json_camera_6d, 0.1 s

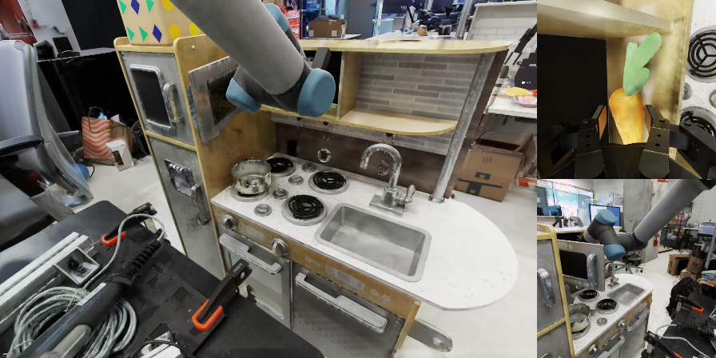R 123 -236 748, 45 21 87, -33 94 -5, 44. Camera 571, -5 -84 -54
{"arm": {"position": [0.123, -0.236, 0.748], "rotation": [0.827, 0.266, -0.495, -0.335, 0.941, -0.055], "gripper": 0.044}}

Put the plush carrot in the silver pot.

{"arm": {"position": [0.124, -0.236, 0.754], "rotation": [0.827, 0.265, -0.495, -0.334, 0.941, -0.055], "gripper": 0.044}}
